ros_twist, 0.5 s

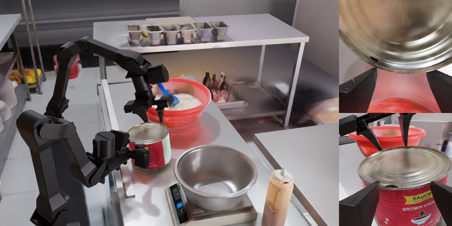R 280 -48 120, 66 73 -16, 74 -67 0, 56. L 378 83 121, 24 -19 -95, -81 51 -30, 56. Camera 142 -1009 802, 23 84 -50, 96 -26 0

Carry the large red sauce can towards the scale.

right_twist: {linear: {x: 0.032, y: -0.018, z: 0.004}, angular: {x: 0.01, y: -0.03, z: -0.02}}
right_gripper: {position: 0.055}
left_twist: {linear: {x: 0.023, y: -0.056, z: -0.003}, angular: {x: -0.04, y: 0.02, z: -0.10}}
left_gripper: {position: 0.055}
